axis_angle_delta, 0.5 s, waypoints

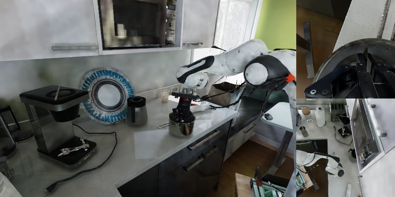R 499 -271 85, 5 53 -85, 99 -15 -4, 10. Camera 323 539 561, 40 -84 -36, -90 -43 0

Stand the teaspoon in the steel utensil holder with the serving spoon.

position: 0.5 -0.3 11.8; rotation: 0.98 -0.19 -0.02 12.2; gripper: 0.0
